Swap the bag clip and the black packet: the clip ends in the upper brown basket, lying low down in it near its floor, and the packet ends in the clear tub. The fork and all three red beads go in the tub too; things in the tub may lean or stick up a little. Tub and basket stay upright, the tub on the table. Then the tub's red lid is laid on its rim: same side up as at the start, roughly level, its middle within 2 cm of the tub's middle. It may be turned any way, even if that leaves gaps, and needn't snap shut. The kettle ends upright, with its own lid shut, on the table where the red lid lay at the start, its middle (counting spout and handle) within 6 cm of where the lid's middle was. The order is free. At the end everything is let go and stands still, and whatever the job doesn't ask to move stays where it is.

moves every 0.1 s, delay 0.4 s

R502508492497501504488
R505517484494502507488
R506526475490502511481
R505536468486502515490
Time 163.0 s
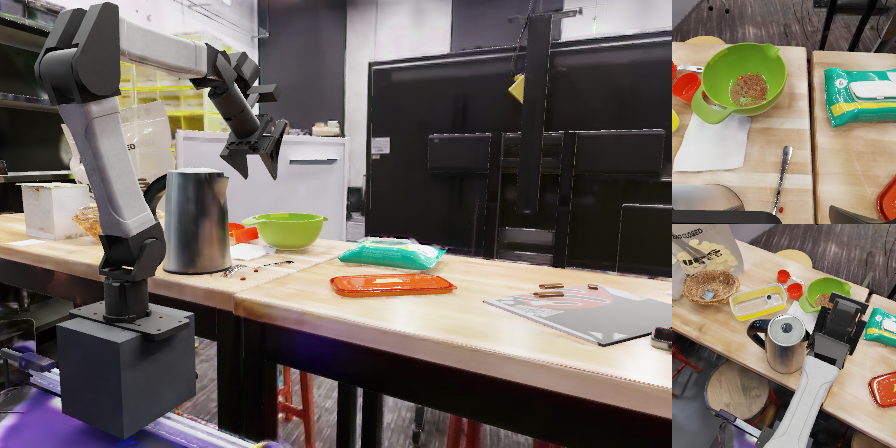C508 R459510497532573560588501452074

R498545464482501517480
R493552463479499519495
R485556463477498518485
R480558462475498518500
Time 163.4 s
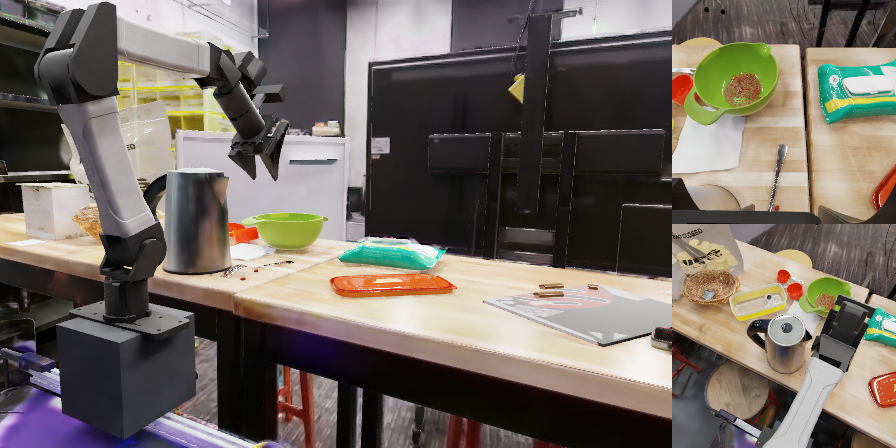C508 R463510494532575559586504448047

R472557464474497516493
R468554466474497515500
R466553468474497512500
R467550471474497510500
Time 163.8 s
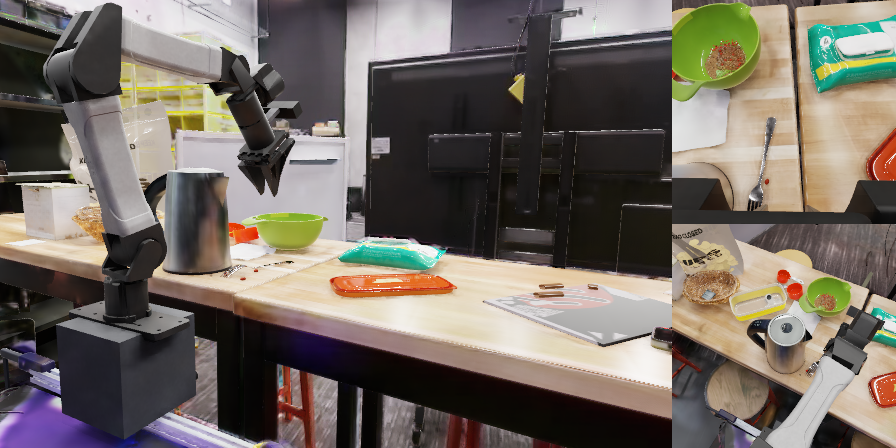C508 R464519486524584548583507445027

R475539475478499507500
R484536478482501505500
R489534481486502504500
R490535483487502504500
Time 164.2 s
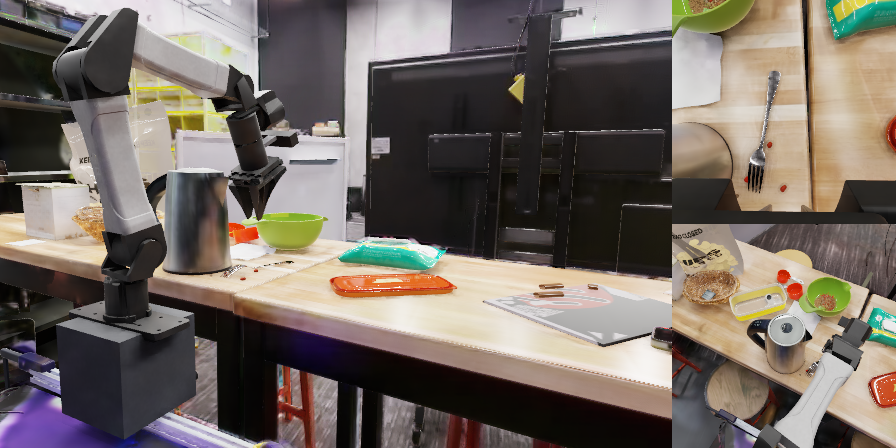C508 R457530481513594533584507447025

R492532488489502503500
R496527493492502502500
R498523495494502501500
R499522495495501501500
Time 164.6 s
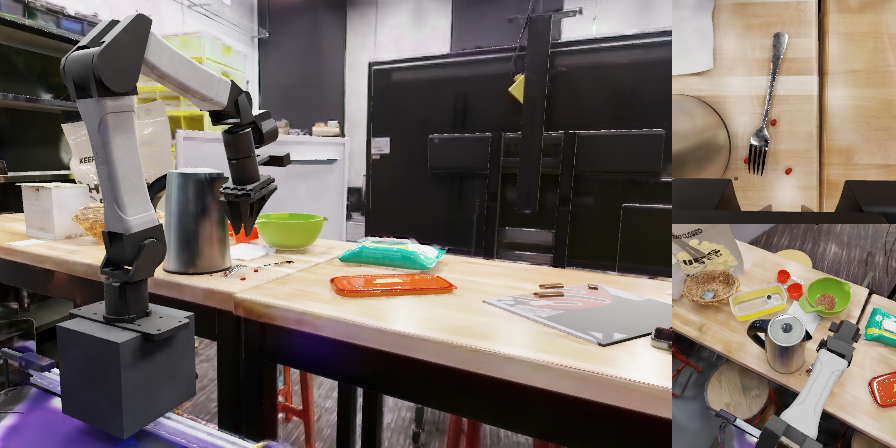C508 R453538478508597521585504448025

R499522495495501501500
R499522495495501501500
R499522495495501501500
R498519493495501501500
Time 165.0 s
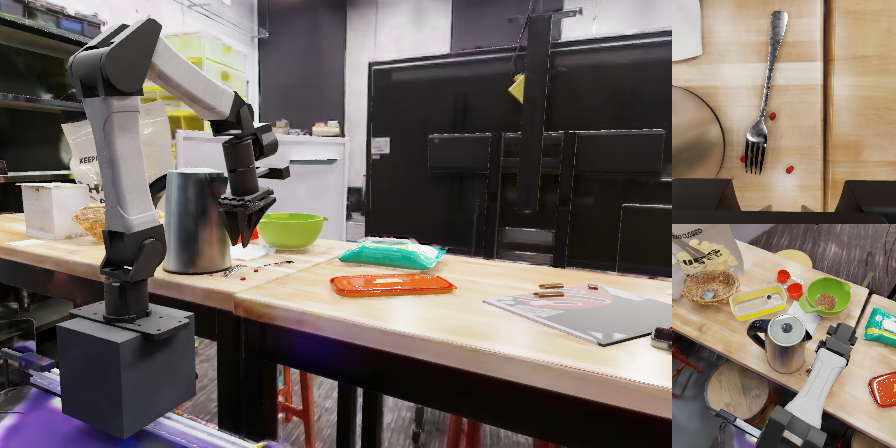C508 R452543478507598518585503447025

R497516492495501501500
R497514492494501501500
R497513492494501501500
R497513491494501501500
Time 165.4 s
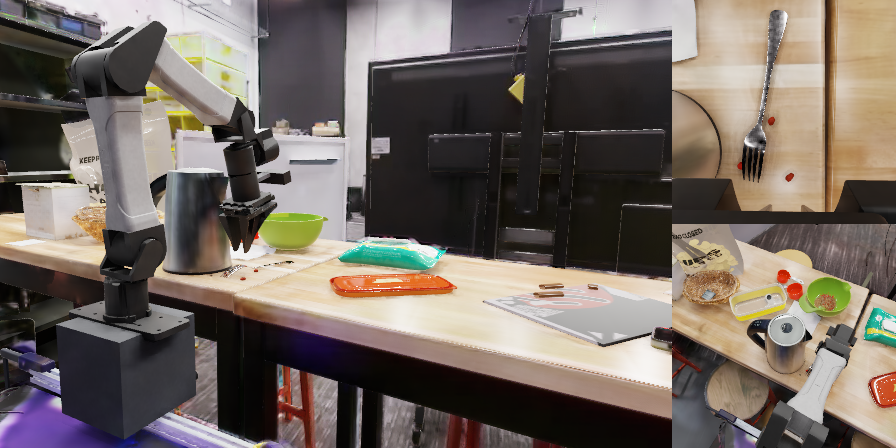C508 R453545478507598518585503447025

R496513491494501501500
R496511492495501501500
R497507495497500501500
R499503498
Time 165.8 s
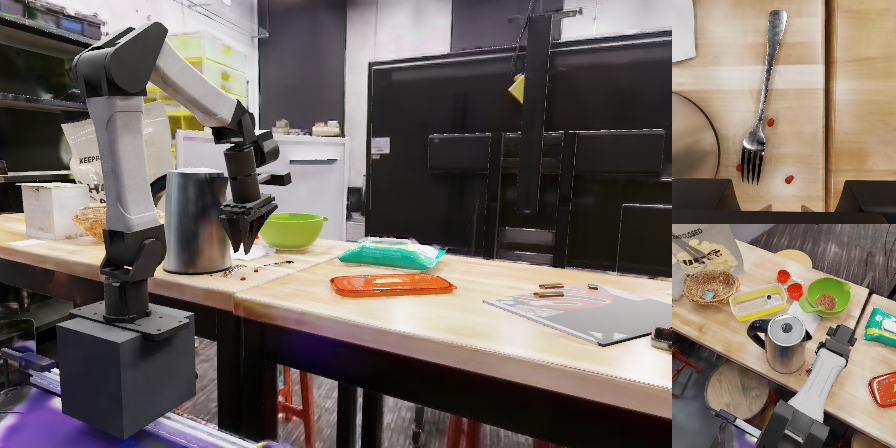C508 R453546478508598518585503447025

hold
hold
R501509501
R502517502
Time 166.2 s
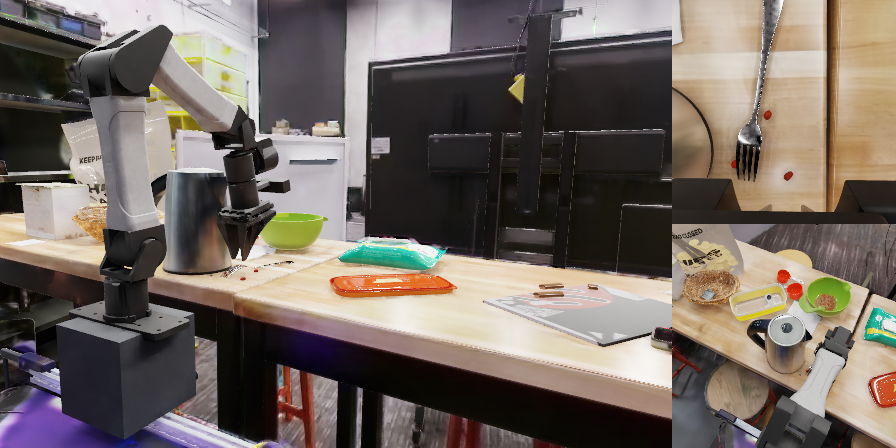C508 R452549477507599514584502447025

R503523503
R505523505
R506517508
R507513509503500498500
R507510509503500498500
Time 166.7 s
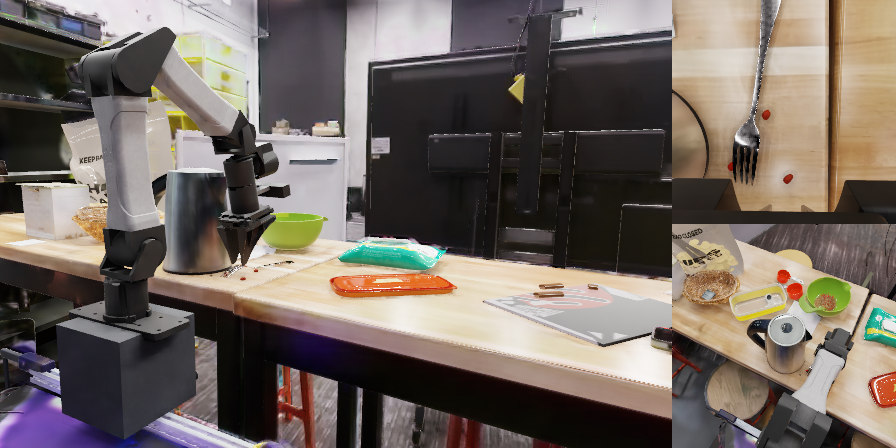C508 R452552476506599512584502446025

R506510507
R505507505
R503503503
R503503503
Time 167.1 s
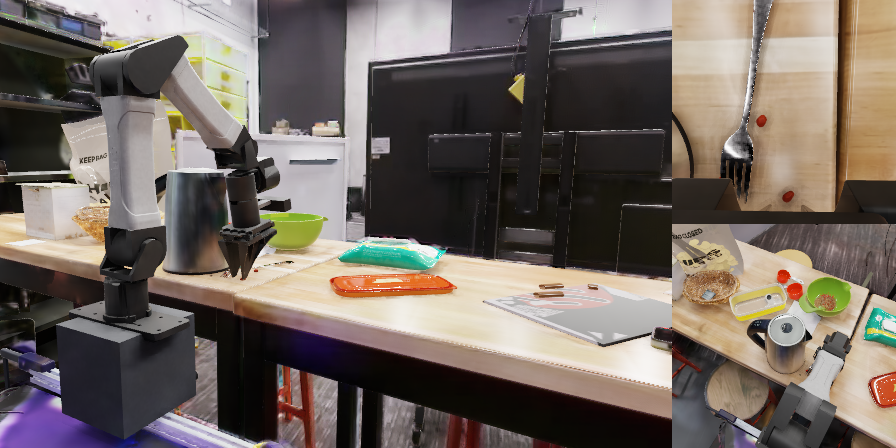C508 R452559477506599512584501446025

R503503503
R503503503501500499495
R503503503501500499495
R503503503501500499495
R503503502501500500495
R502503502501500500495
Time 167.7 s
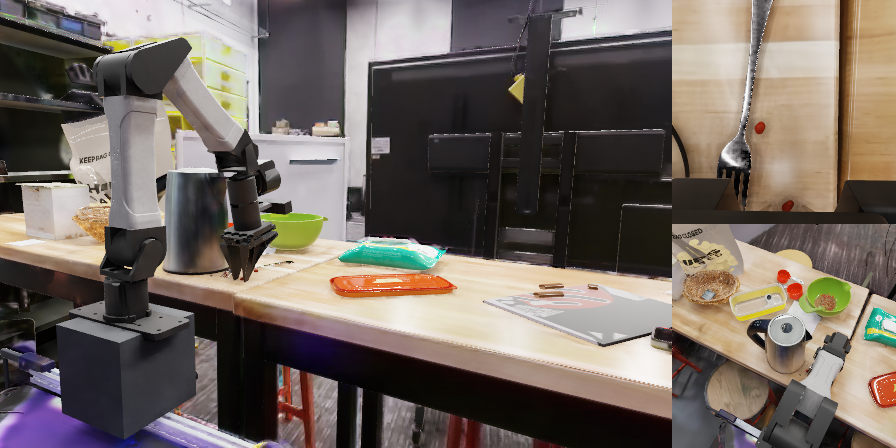C508 R453560478506599512584501446025

R502503502501500500495
R502503501500500500495
R501503501500500500495
R502503500500500500495
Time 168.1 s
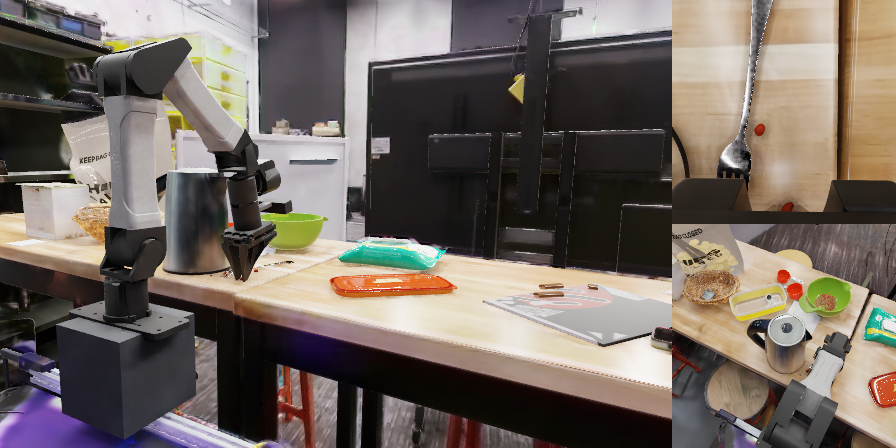C508 R453560478507599513584501446013

R501503499
R501503499
R501503499
R501492499500500500508
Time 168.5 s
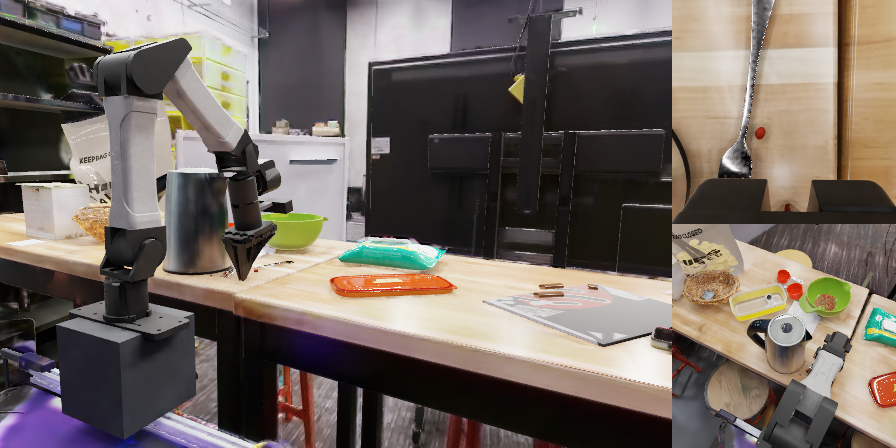C508 R453560479507599513584502446004

R501481499
R501472499
R501464499
R502468500
R501475498
R499483495
R499486495
R500486497
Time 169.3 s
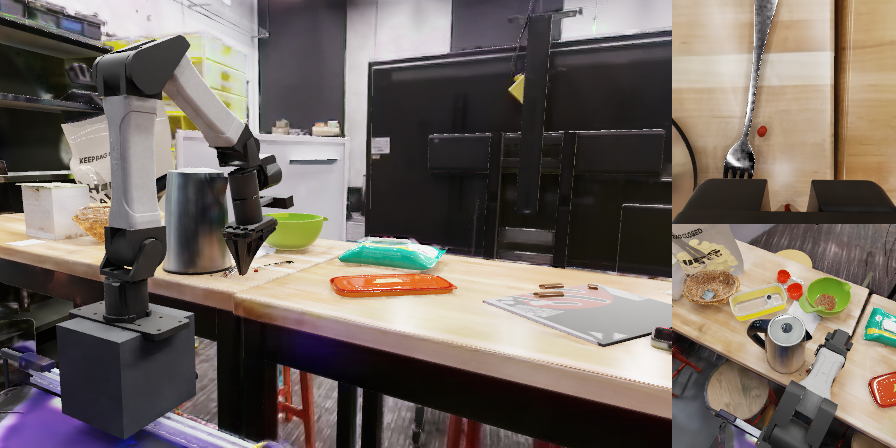C508 R454556479507599513584502446004

R500486498
R501487500
R501491501
R500496500
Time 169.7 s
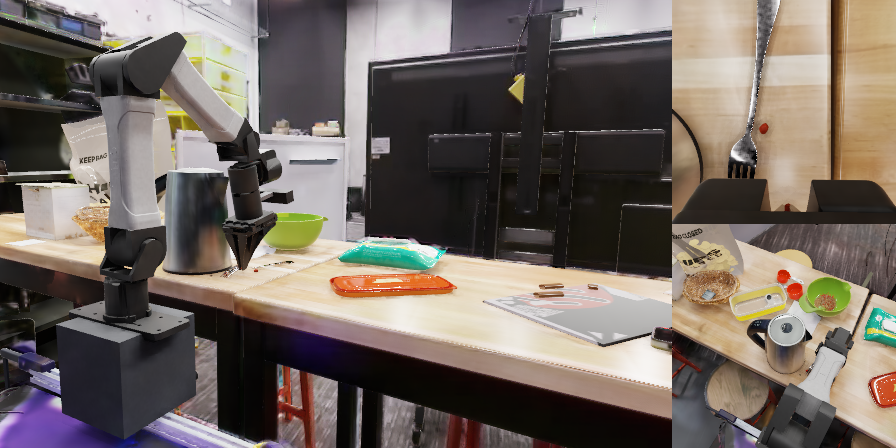C508 R453554479506599512584501446004

hold
hold
hold
hold
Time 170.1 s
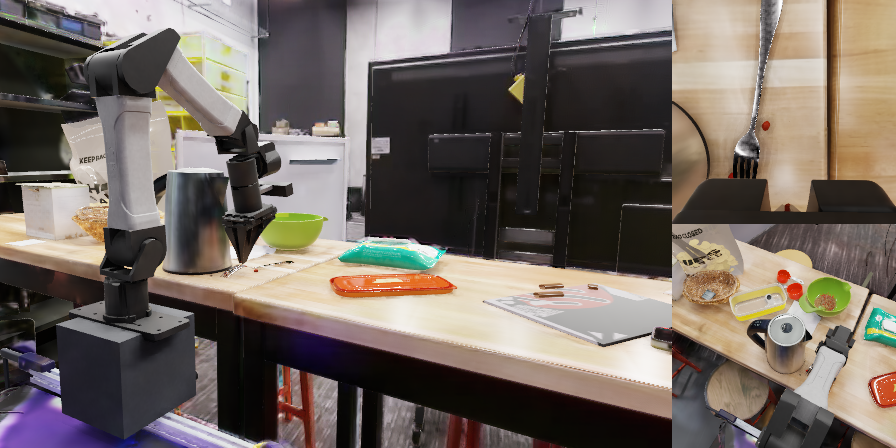C508 R453551479507599514584502446004

hold
R503499512500498502500
R506496524500496504500
R509495536499494506500
R508499541499493509500
R503501539497492511500
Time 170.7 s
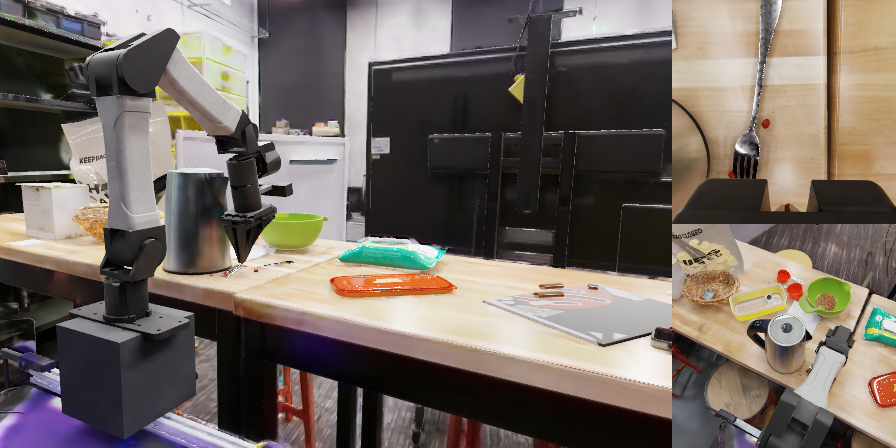C508 R453551479507599513584502446004

R498502537497492512500
R493500537497491512500
R488500537497491512500
R483499537497490512500
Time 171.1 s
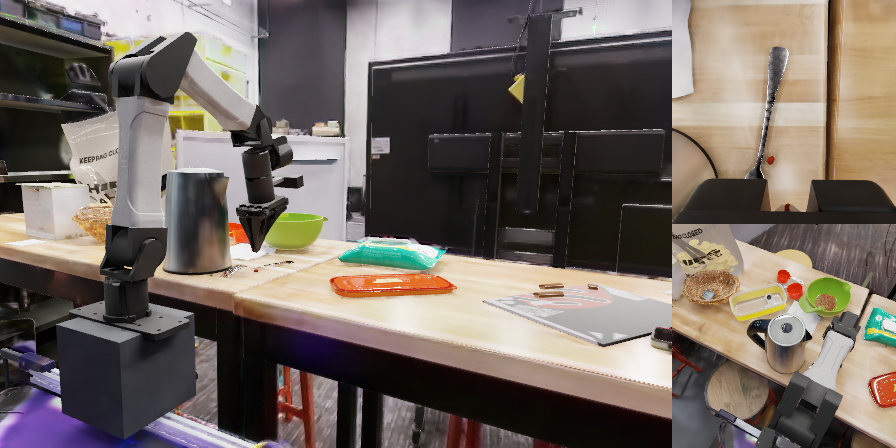C508 R460547492504599515586504449004

R480500536497490512500
R476500534497490511500
R473500532497490510500
R469501530497490508500
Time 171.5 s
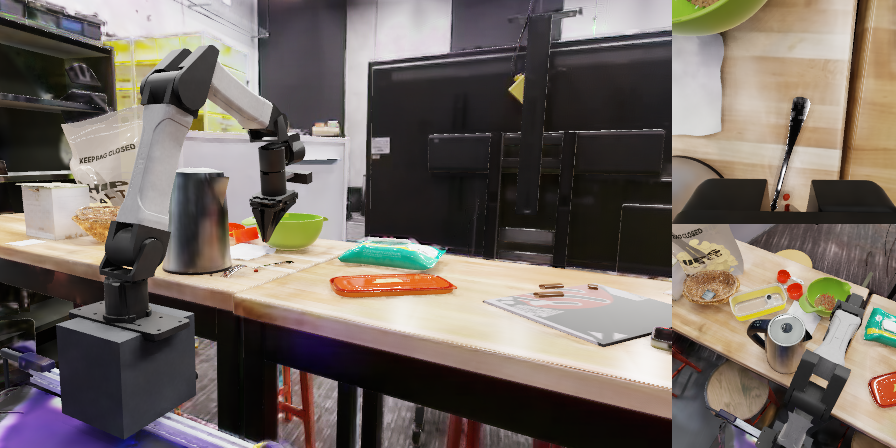C508 R462544504498599516588509454004

R467501529497491507500
R464502527498491506500
R462503526499491506500
R459504523500492505500
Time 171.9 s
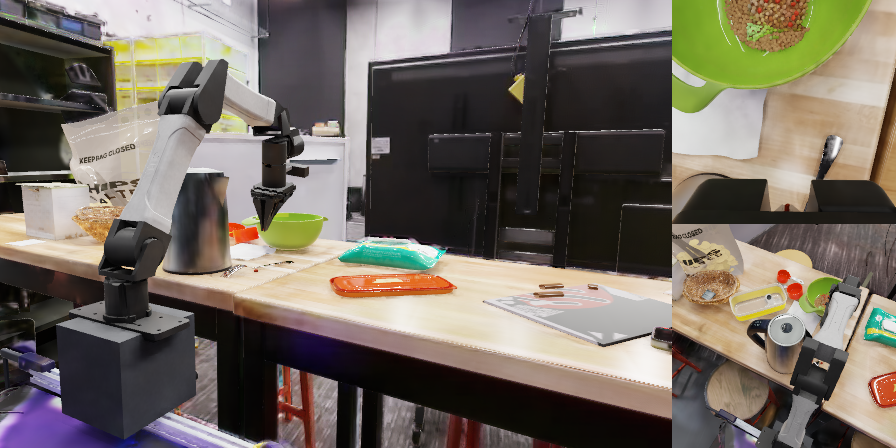C508 R457539519491598517592515464004

R458505523500492504500
R457506522501493502500
R457507524502493502500
R458509523503494501500
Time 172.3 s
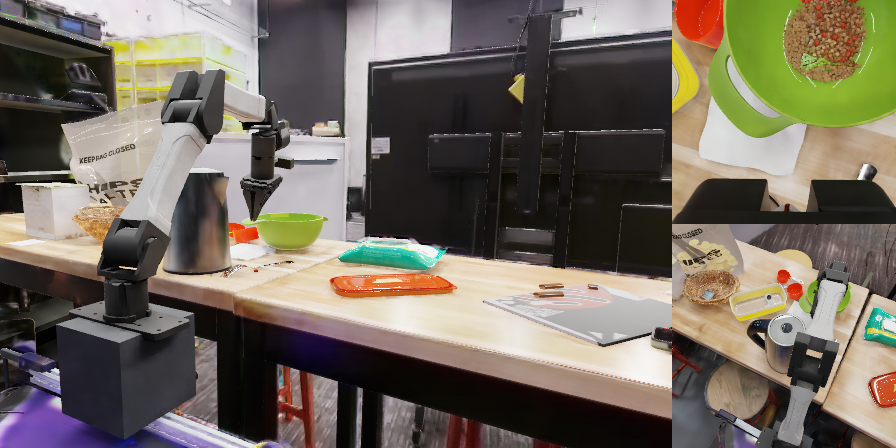C508 R449535528489597520595516473004

R460510526504494500500
R461511529506495498500
R461511533508495497500
R462512534509495497500
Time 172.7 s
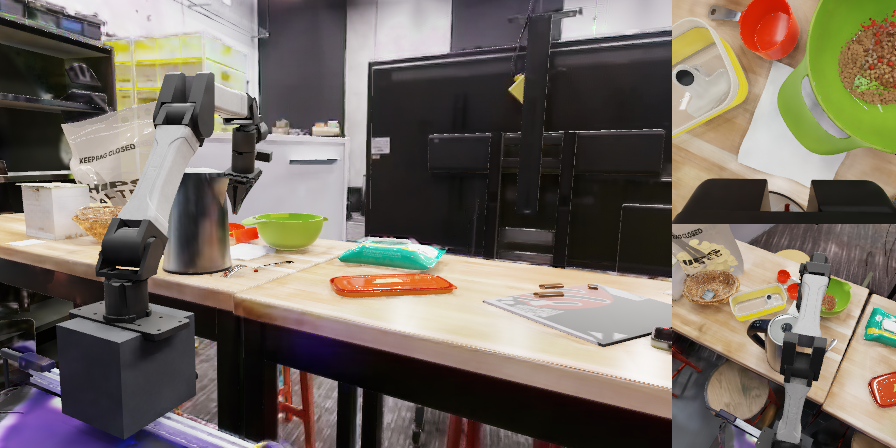C508 R435532534487597523598516486004

R462512535509495496500
R463514535510495496500
R463514534510495496500
R462516533510494496500
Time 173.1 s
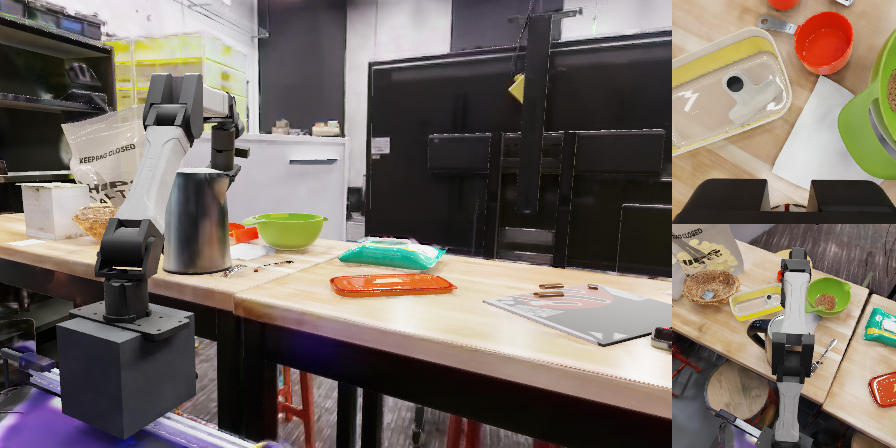C508 R423531539487596527599515494004

R461518533510494496500
R461520534511494496500
R460520534511494495500
R462524534511494495500
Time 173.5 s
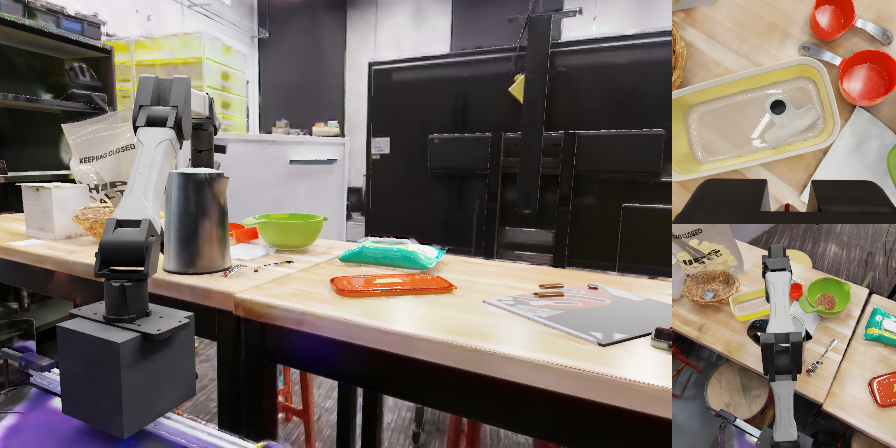C508 R410531546488593535599510506004

R464529534511495496500
R472538532509496497500
R480543529507497497500
R489542522503499497500
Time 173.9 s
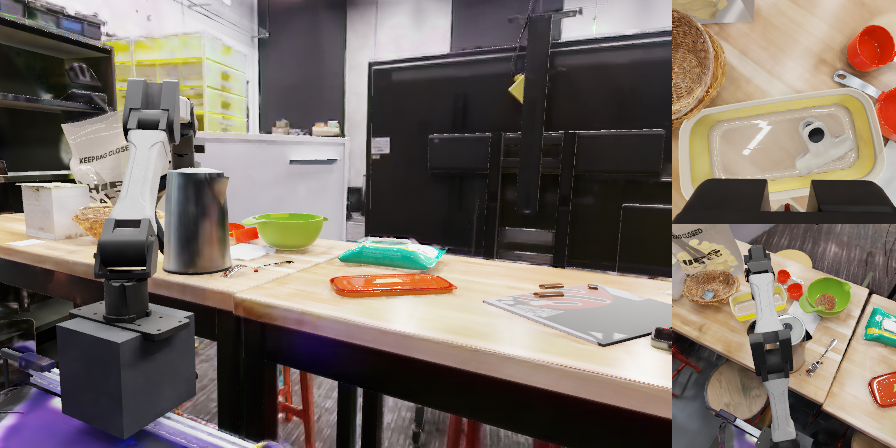C508 R397534552489590543599505514004

R495545516
R496544513
R496541511
R496538509
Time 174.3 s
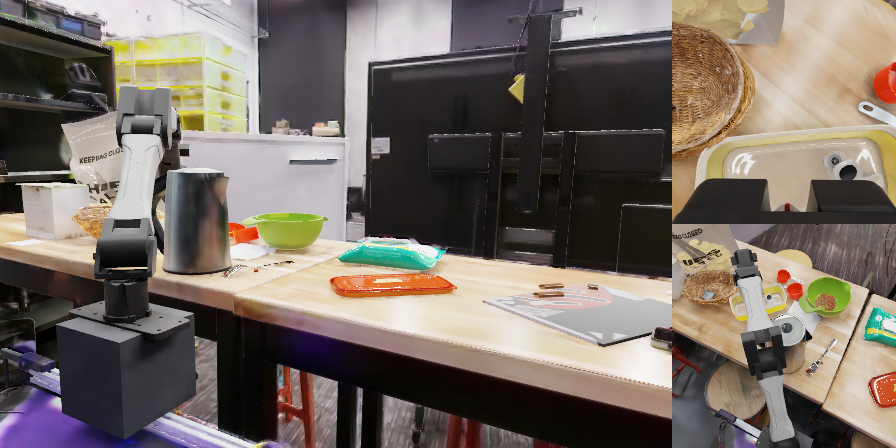C508 R390538558489586549598502518004

R496538507
R496537506
R496536506
R496537505
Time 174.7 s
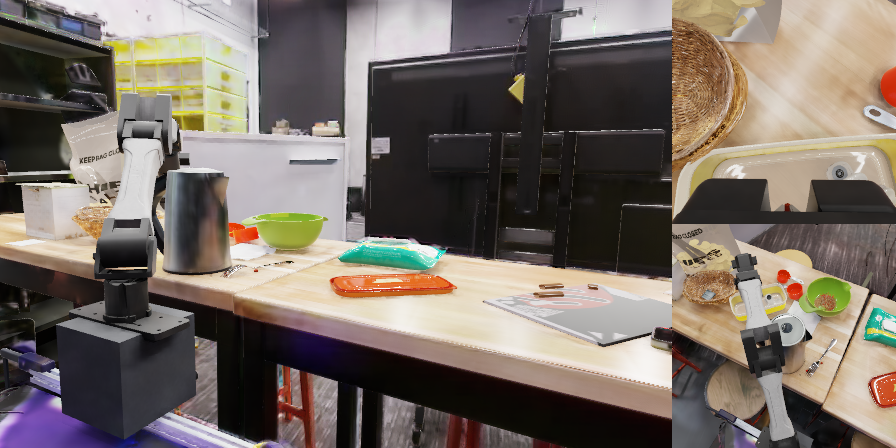C508 R390544561490586550598501518004

R496537504
R497537504
R497534503
R497532502
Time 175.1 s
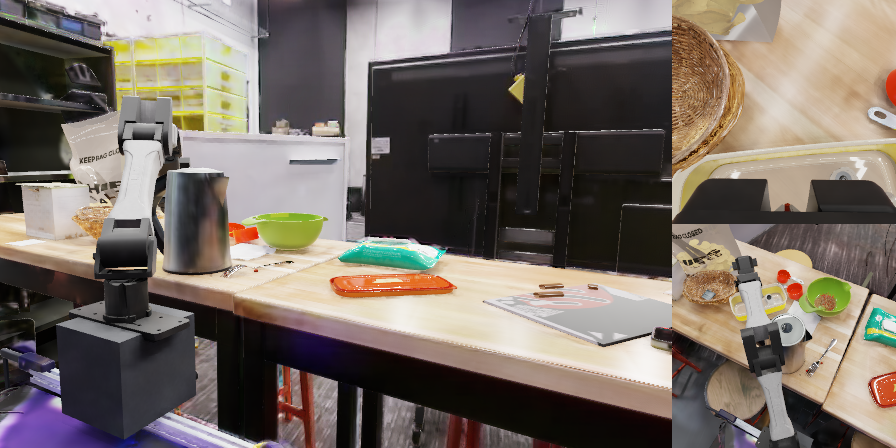C508 R390547562490585551598501518004

R497530501498498499516
R497529501498498499516
R497528500498499499509
R497525501
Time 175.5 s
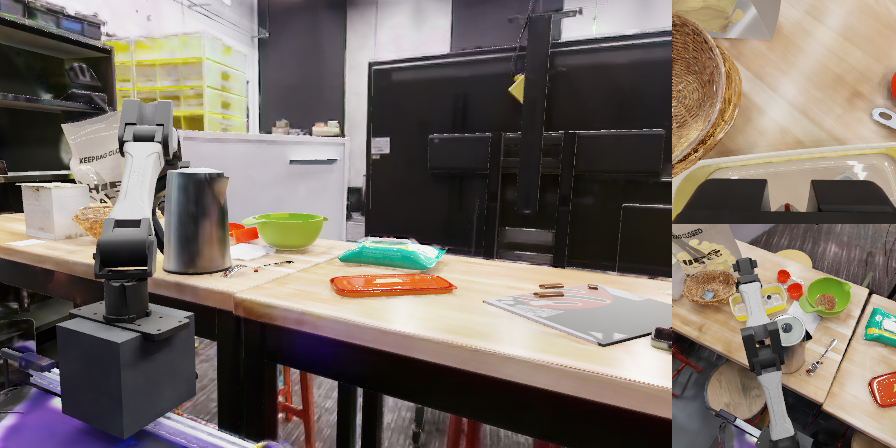C508 R389549563490585551598501518004

R497523500
R497517499
R498508499
R498499501
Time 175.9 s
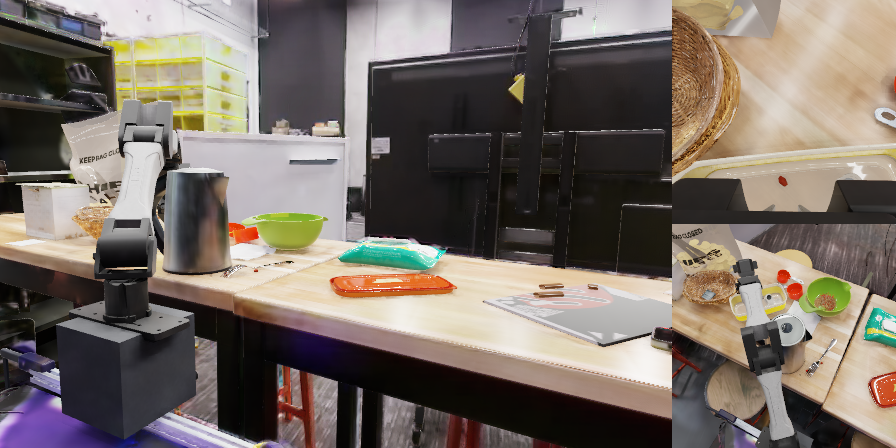C508 R389552564490585551598501518019

R499495503
R500495502
R501496501
R501496501
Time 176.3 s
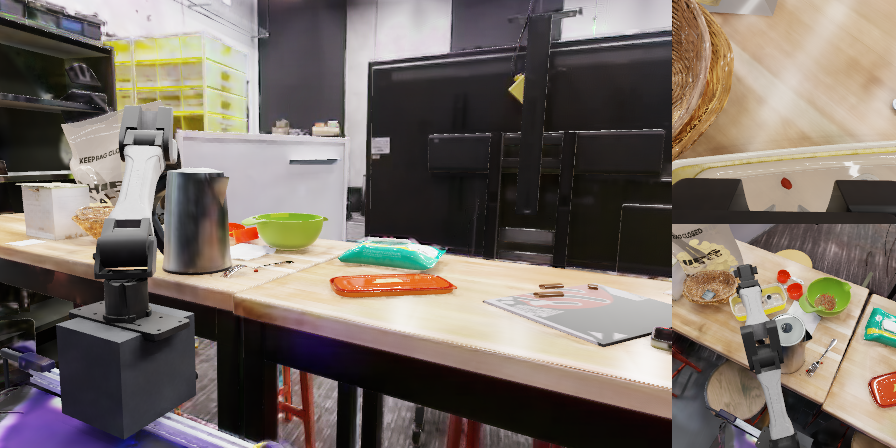C508 R389558563490587549598500519019

R501496501
R500496501
R501496501
R501496501
R500496501
R500496501
R500497500
R501497500
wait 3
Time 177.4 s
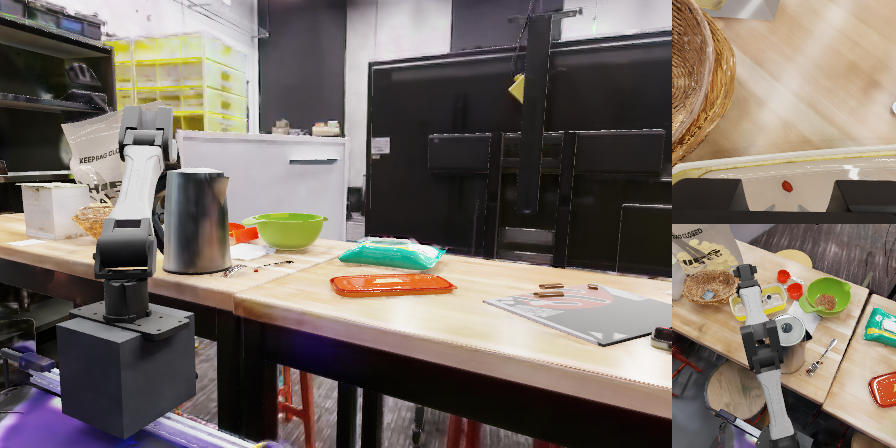C508 R389557563490586550598500519019

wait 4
R501485496
R501472492
R502454488
R503438485
R498429486503501501508
R492429486505502501508
R478451489507505502525
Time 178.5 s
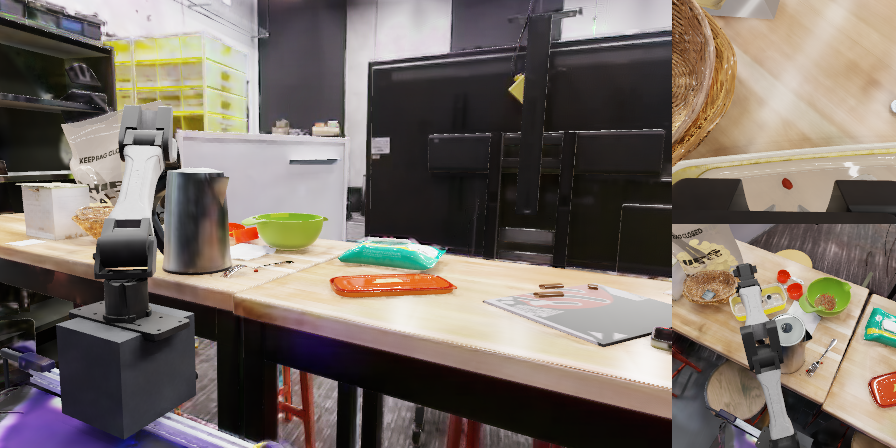C508 R389556562491587548598500519019

R464475491507508503519
R454494494508510504525
R452504500510511505512
R455504506512513506514
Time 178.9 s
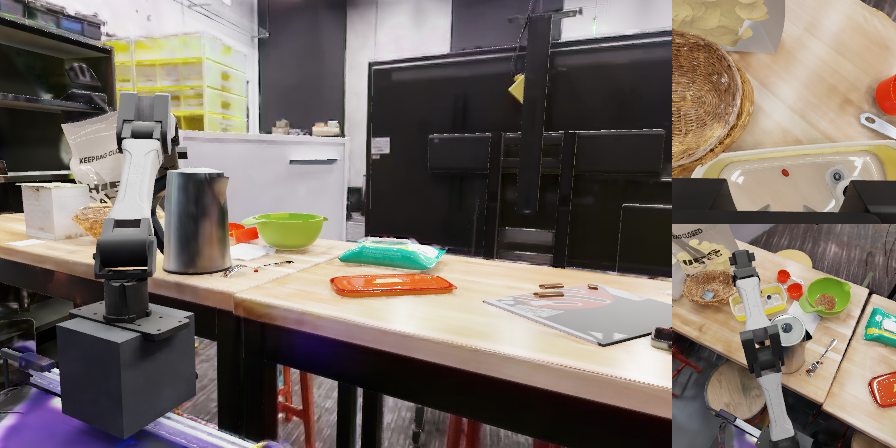C508 R388537561491584553598500518032

R458495513516515507500
R458491517518516508500
R457496517518516508500
R456504514516516508500
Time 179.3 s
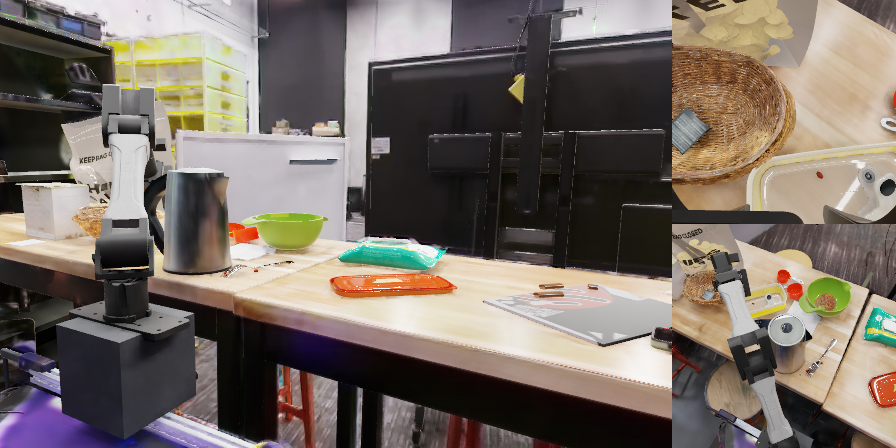C508 R372536558493581559599499513063

R457512513514515508500
R470518512510512506500
R474517512509511506500
R478512512509511506500
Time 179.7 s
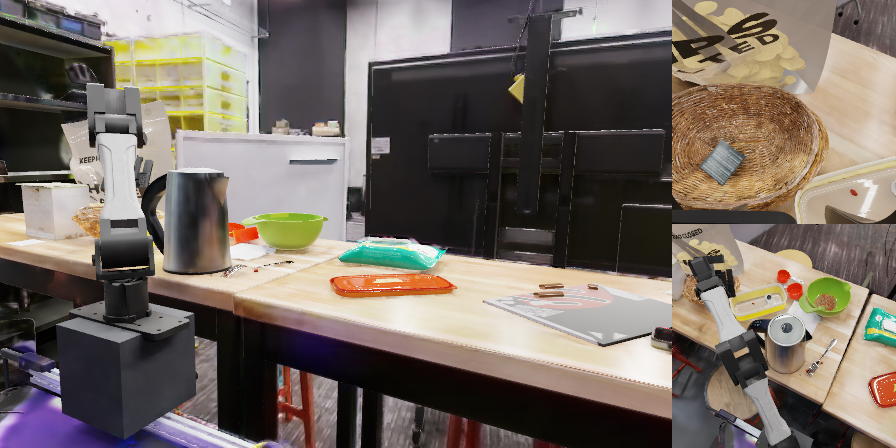C508 R360531560496570572600502503067

R477508513510510506500
R478508511509509506500
R478510507507507505500
R481511506505506505500
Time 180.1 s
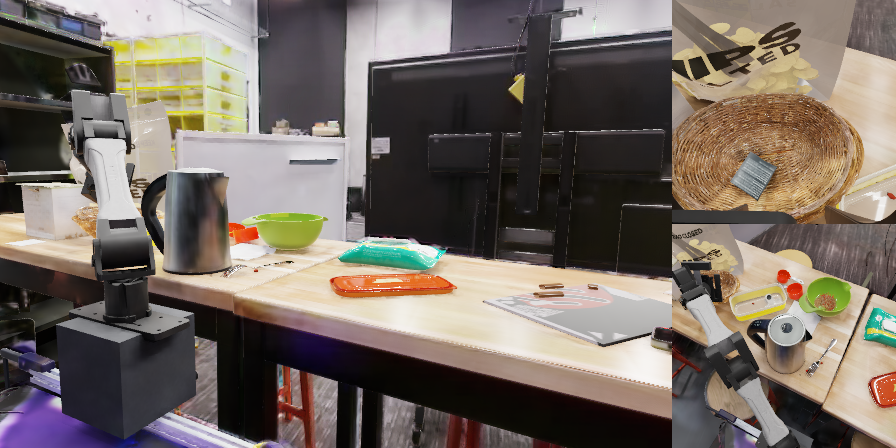C508 R349534561501563578600505495067

R484512506505505504500
R487513506504505504500
R487514505504504503500
R485514505503504504500
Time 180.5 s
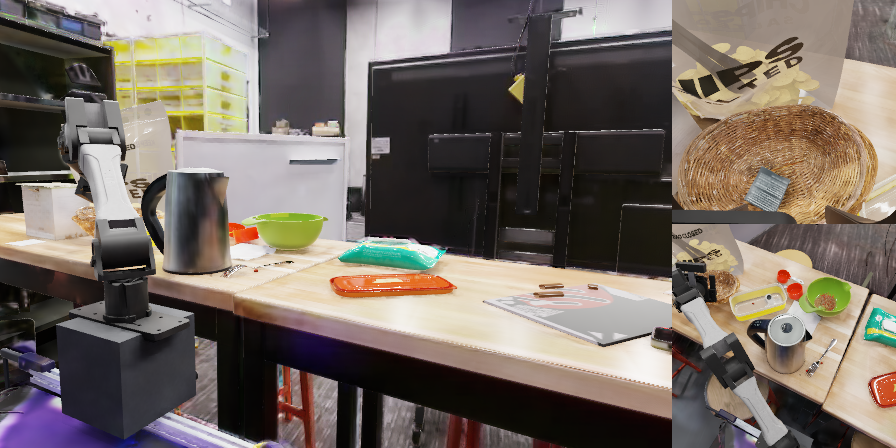C508 R344534563504556582599509489067

R485514504503503504500
R488513503502503503500
R492514502501502502500
R493514503501502502500
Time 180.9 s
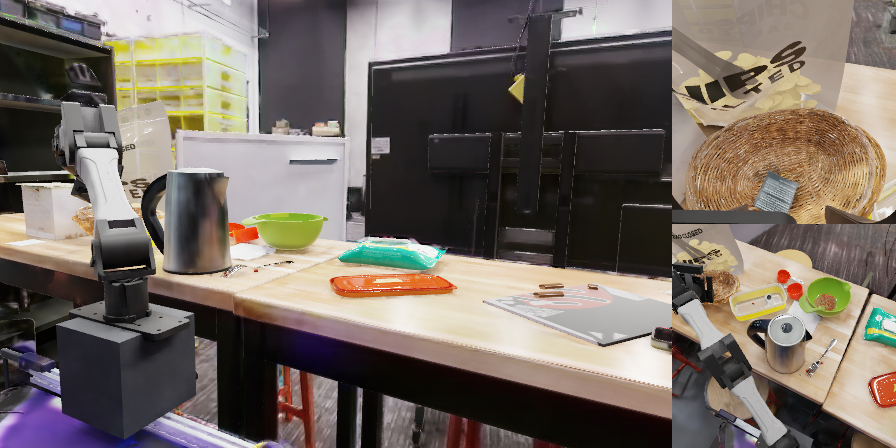C508 R341534564507553584598510486067

R494515502
R494515502
R494513501
R495509500
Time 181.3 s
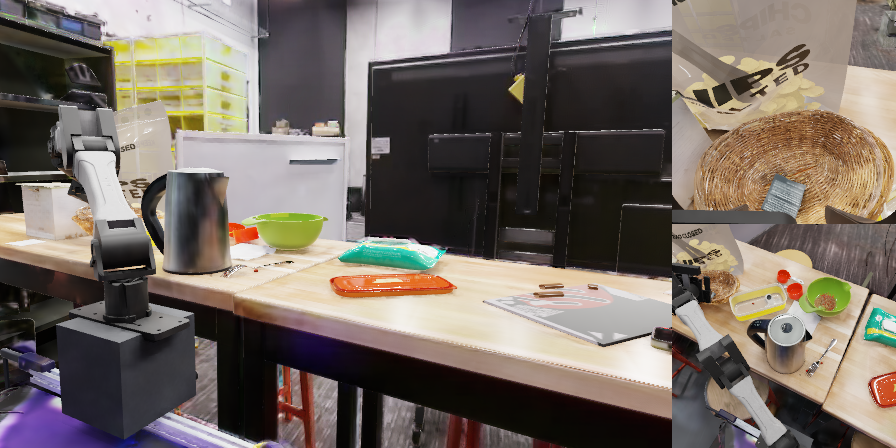C508 R339534565508552585598511485067

R497503500
R499499501
hold
hold
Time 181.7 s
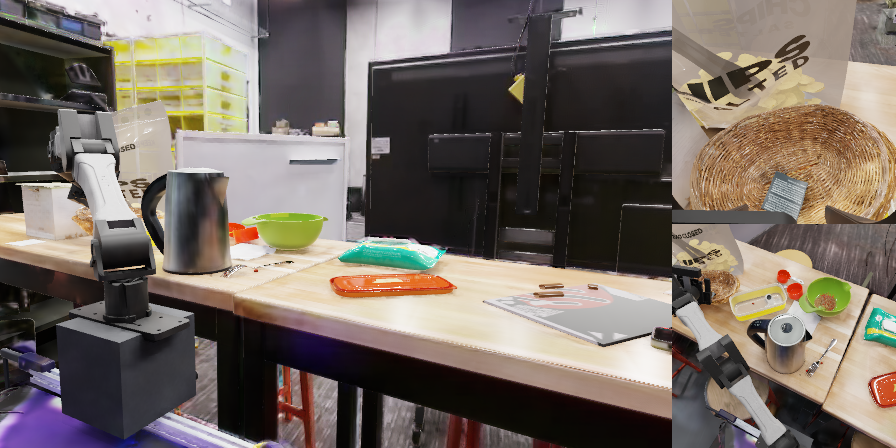C508 R338538565508552585598512483067

hold
hold
hold
hold
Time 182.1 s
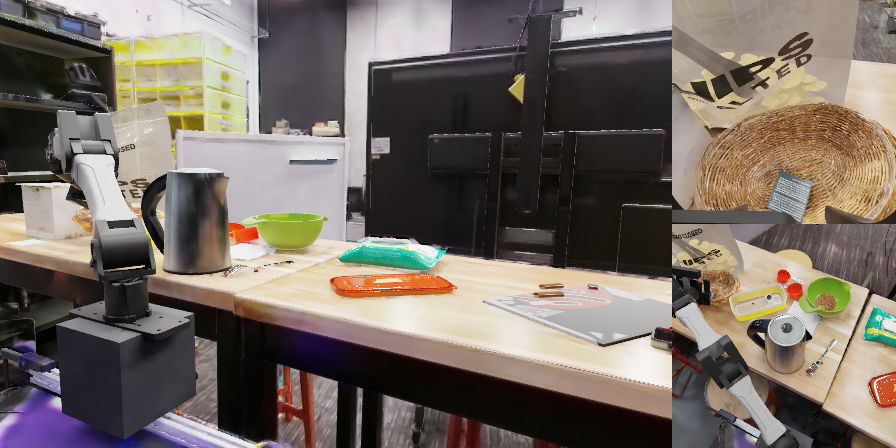C508 R337538565507551586598514483067

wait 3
R502506509500500501500
R502511518500499502500
R501516525501499503507
R503520527500498503507
R505517520
R503515513498497501500
R500513507497497500500
R497509503498496499500
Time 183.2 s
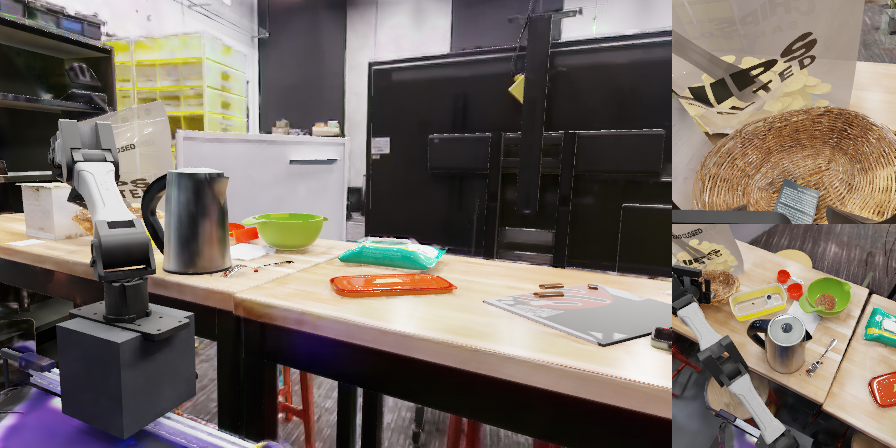C508 R337540570507549587597516483072

R498513500496496498500
R500517497495496497500
R501519497495497497500
R501521497494497497500
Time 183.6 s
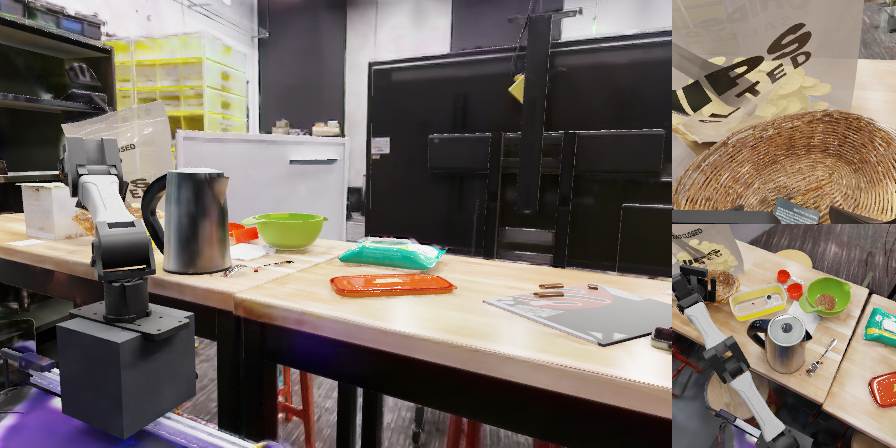C508 R338544576506548588596519482074

R501524497494497496500
R501526497494497496500
R502524496494497496500
R502519496494497497500
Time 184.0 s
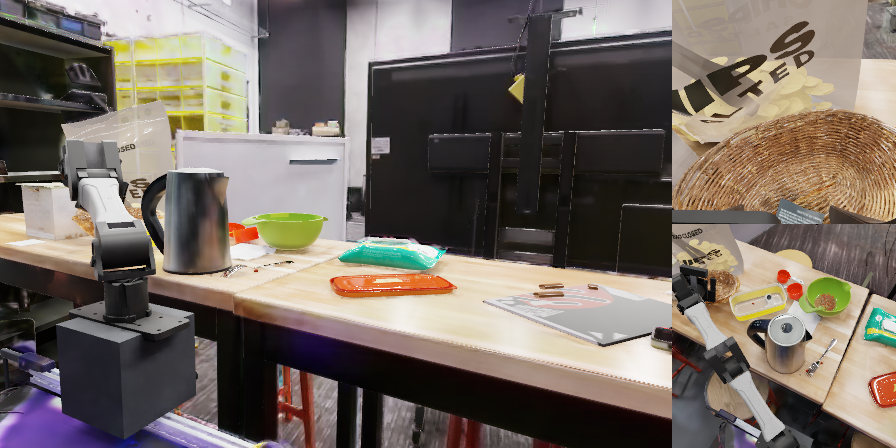C508 R338544576506548587597519483074

R502518496494497497500
R502518496494497497500
R502517496494497497500
R501517496494497497500
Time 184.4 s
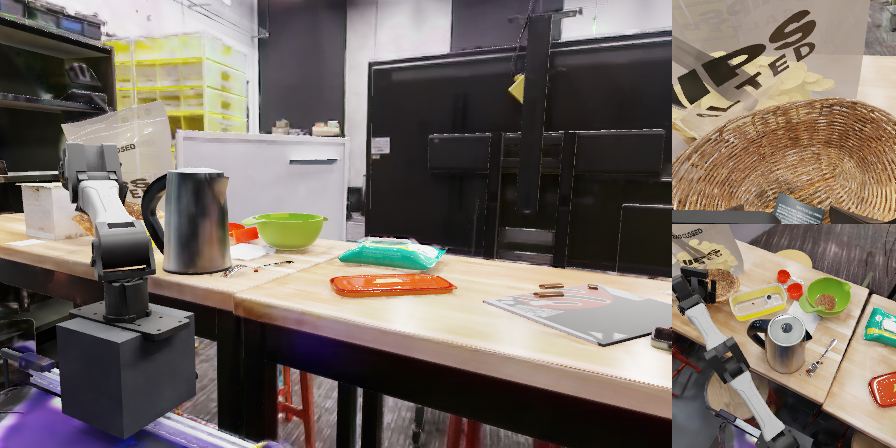C508 R338547576506549587597518483074

R501515497495497497500
R503512497496498498500
R503508498497499498500
R503503499
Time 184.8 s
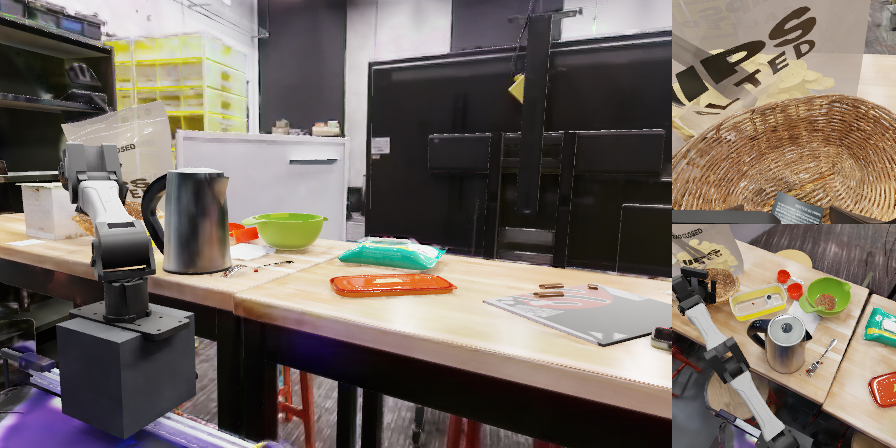C508 R338548576506550587597518483074

R502499498
R501500498
R501500498
R501500498
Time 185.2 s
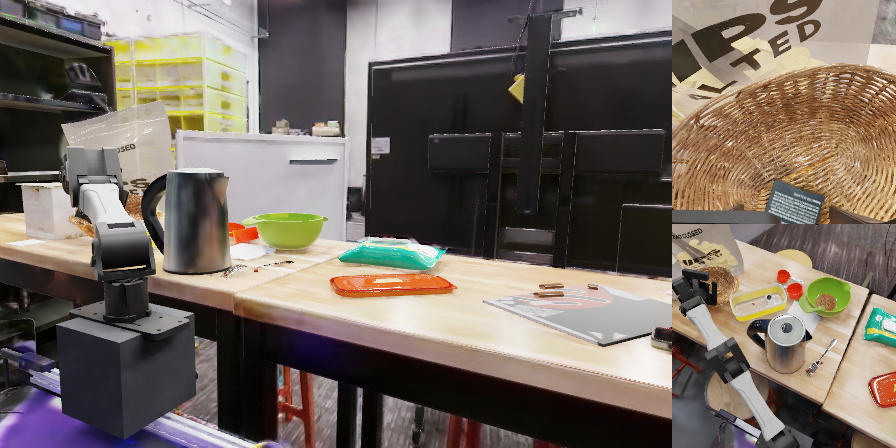C508 R338551575505552585597516484074

R501500498
R501500498
R501500498
R501500498
R501500498
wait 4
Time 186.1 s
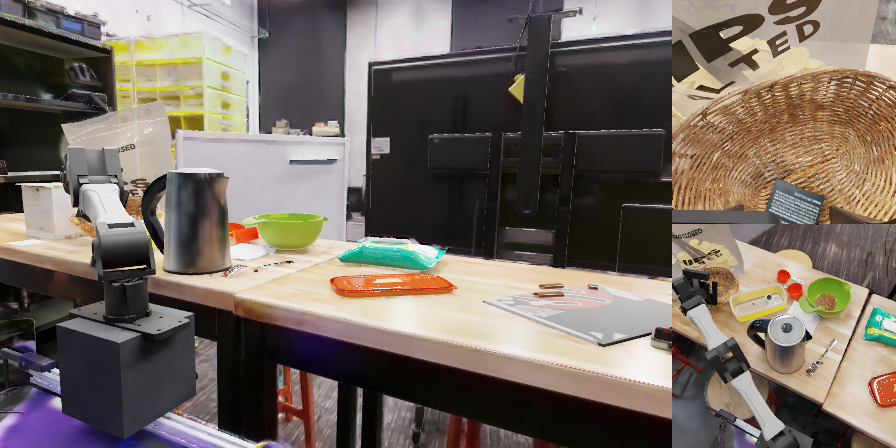C508 R338551575505553585597516484074

hold
R500499500500500500495
R500499500500500500495
R499498500501500500490
